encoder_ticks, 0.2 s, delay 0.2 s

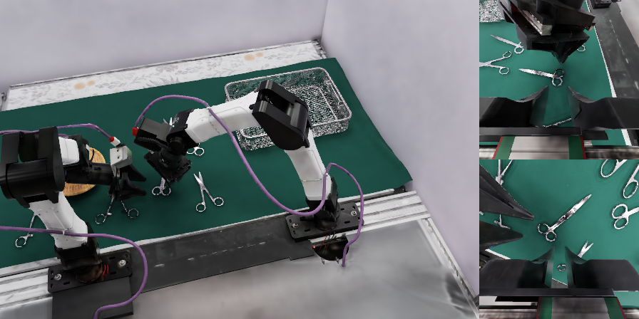R joints 64 113 81 -36 11 27, 202 70 47, 35 24 -91, 57 -82 0, 22. L joints -2 89 35 -35 68 90, 204 152 49, -3 -93 -37, -100 4 -1, 43. Camera -510 49 1008, 60 -14 -78, -23 -97 0
2779,3333,2969,1636,2177,2358,22,2020,3065,2443,1646,2820,3074,43

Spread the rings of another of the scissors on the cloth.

2779,3333,2969,1636,2177,2358,22,2020,3065,2443,1639,2830,3074,43
